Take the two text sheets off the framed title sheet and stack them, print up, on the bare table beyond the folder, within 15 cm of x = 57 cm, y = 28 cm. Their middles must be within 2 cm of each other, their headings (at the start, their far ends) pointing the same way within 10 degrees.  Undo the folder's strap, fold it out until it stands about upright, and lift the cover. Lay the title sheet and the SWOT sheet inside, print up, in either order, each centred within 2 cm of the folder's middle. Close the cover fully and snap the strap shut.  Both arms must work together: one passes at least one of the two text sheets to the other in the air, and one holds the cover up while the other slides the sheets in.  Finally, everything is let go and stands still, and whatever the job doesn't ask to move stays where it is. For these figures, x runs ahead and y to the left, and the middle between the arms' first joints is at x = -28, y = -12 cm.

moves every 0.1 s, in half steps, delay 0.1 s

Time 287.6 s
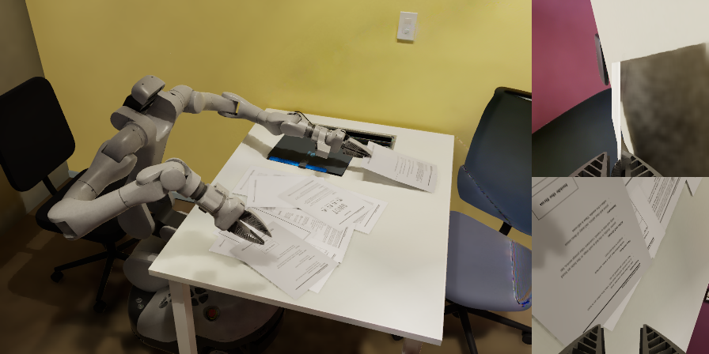C535 R497759541576564492564425515026e359746538 L602776685591527469483593532009e461748767

L493520482494500509491
L493518482494500509491
L495516485496500507491
L496510489
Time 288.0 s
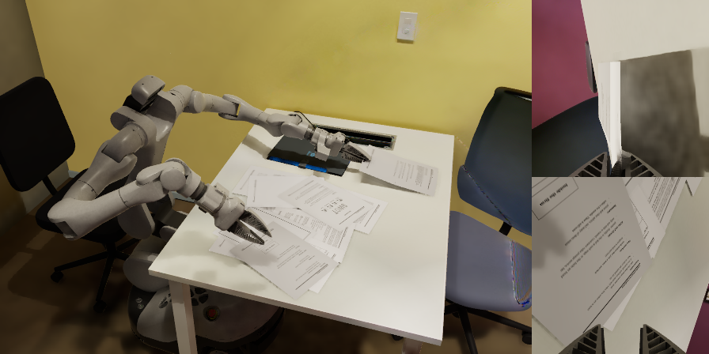C535 R497759541576564492564425515026e359746538 L601780682590531468477593529009e462749765

L496512491496500507491
L495516493498498512491
L497512493498498512491
L499508494498500512491
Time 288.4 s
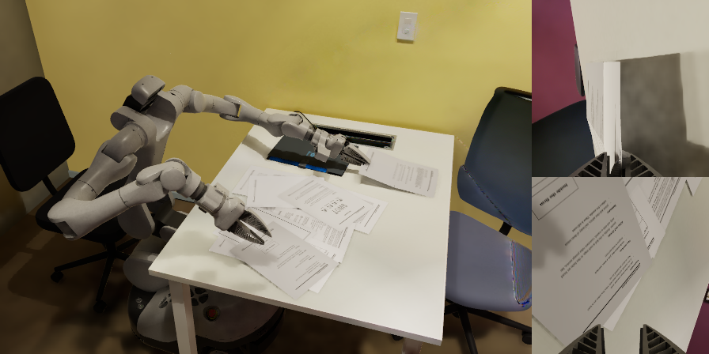C535 R497759541576564492564425515026e359746538 L600783681588536469472592527009e463750764

L499510494498500510491
L498510491498500508491
L497510493499500506491
L499508496499500506491
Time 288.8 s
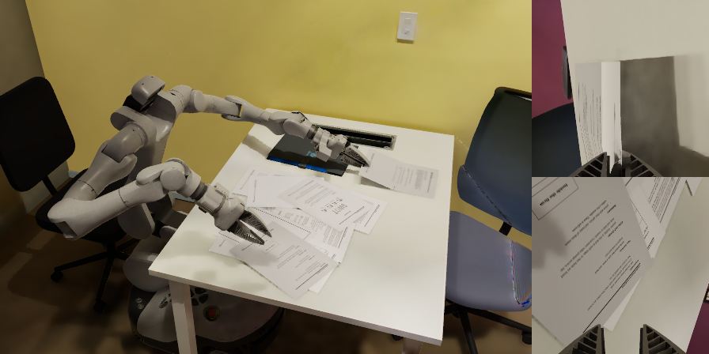C535 R497759541576564492564425515026e359746538 L600785680586541469466590526009e465750763

L497510495498500508491
L497508493498500508491
L497508493499500506491
L497508495499500506491
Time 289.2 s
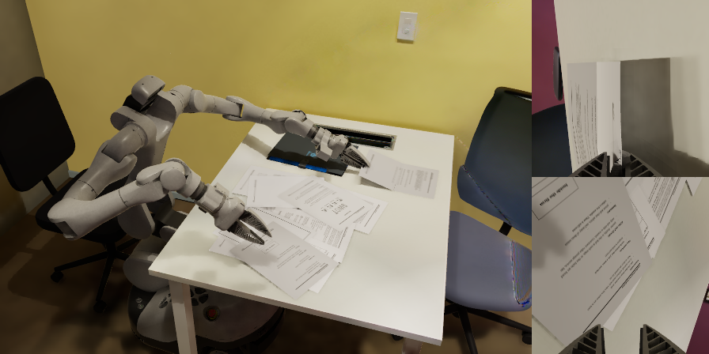C535 R497759541576564492564425515026e359746538 L600786680584545469462589525009e466749763

L497510495499500506491
L499508496499500506491
L499508496499500506491
L499508496499500506491
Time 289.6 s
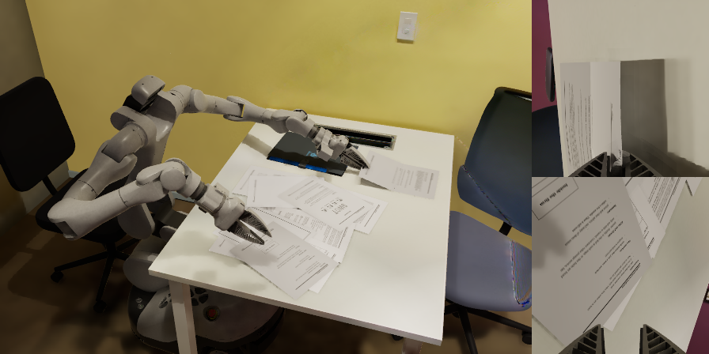C535 R497759541576564492564425515026e359746538 L600787680582548469458588524009e467749762

L497510493499500506491
L497508493501500506491
L497508493499500506491
L499504496
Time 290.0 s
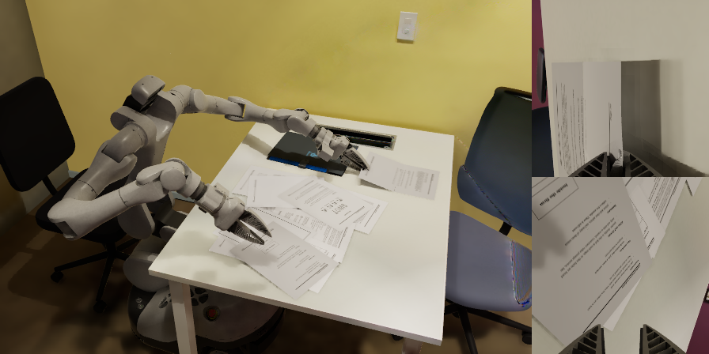C535 R497759541576564492564425515026e359746538 L599789679580551469455586524009e468749761

L498504498
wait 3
L498500500500500502514
L498498500500500502509
L489492504500500500507
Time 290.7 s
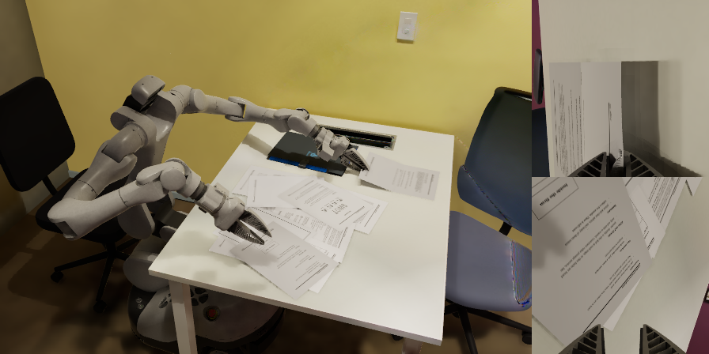C535 R497759541576564492564425515026e359746538 L599789679580552469454586523014e468749761

L480486508
L473488511
L473492511
L473494511
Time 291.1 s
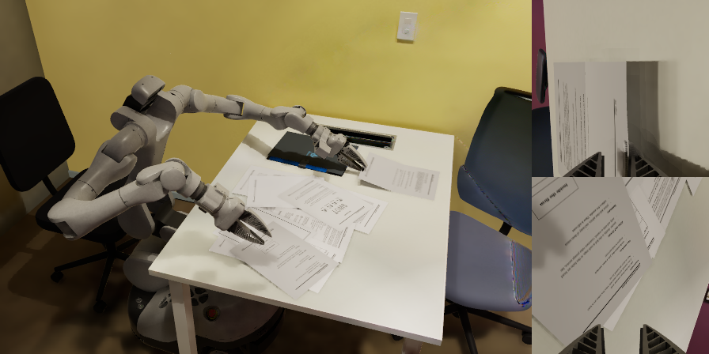C535 R497759541576564492564425515026e359746538 L595787680580551468454586523017e466748763

L474494509
L483496505
L487490504
L487478506
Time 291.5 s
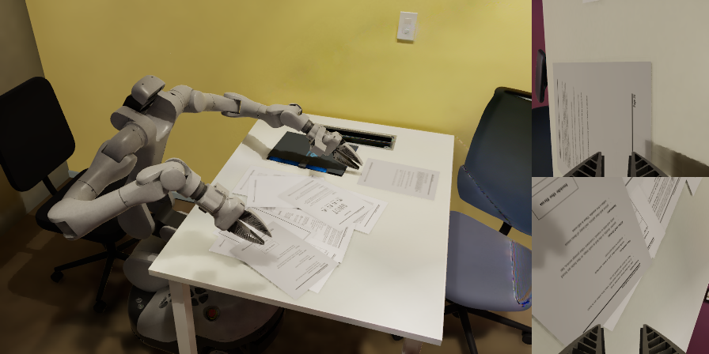C535 R497759541576564492564425515026e359746538 L591785681580552469454586523017e463746766

L487472506
L485474505
L485474505
L489482504
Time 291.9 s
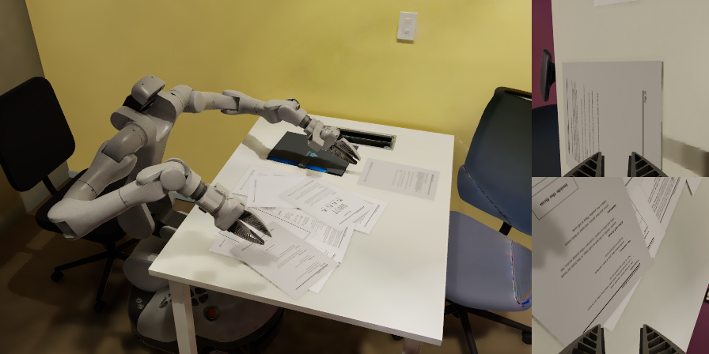C535 R497759541576564492564425515026e359746538 L589780683580551469454586523017e462744768

L494480501502500500540
L498472500502500500540
L500476498500500498524e503506496
L500490498500500498506e498512498
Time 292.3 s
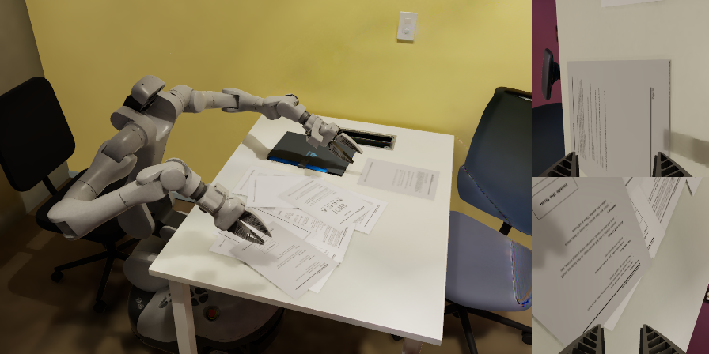C535 R497759541576564492564425515026e359746538 L588776683580552469453585523055e462742768

L499494496
L498496498
L500494498
L500494498
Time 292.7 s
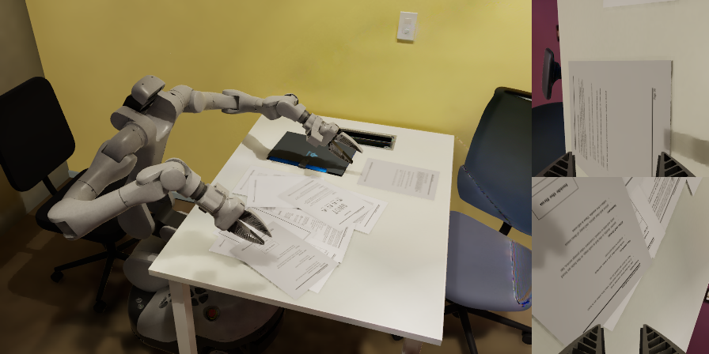C535 R497759541576564492564425515026e359746538 L588776683580552469453585523058e462743768

L500496498
hold
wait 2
R498504502498498502500e502498500
R495518505493490507500e502498498
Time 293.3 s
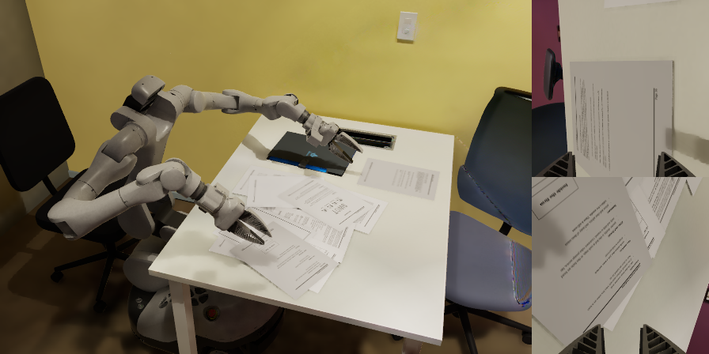C535 R497759541576564492564425515026e360746538 L588775683580552469454585524058e462743768

R490536508484480511500e504498499
R486546507477474514500e506500499
R478560506474470517500e507500497
R472562499472468517500e507498497
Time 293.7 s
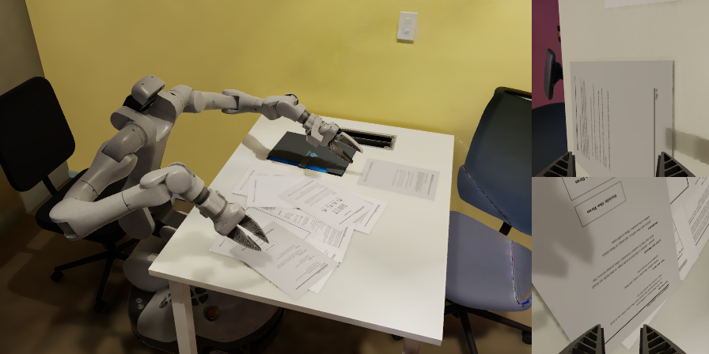C535 R494769544571571496568435534026e360745538 L588775683580552469454585524058e462743768

R465564493474468519500e504498499
R463562491478472520500e507498497
R470544488481478515500e504498499
R482522490486486507500e502500500
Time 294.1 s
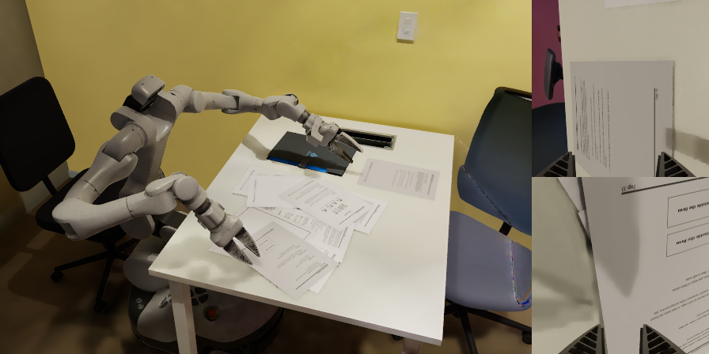C535 R487783543561579497565452558026e362745538 L588775683580552469454585524058e462743768

R493508495495494503500e500500500
R501498496
R503496496
hold
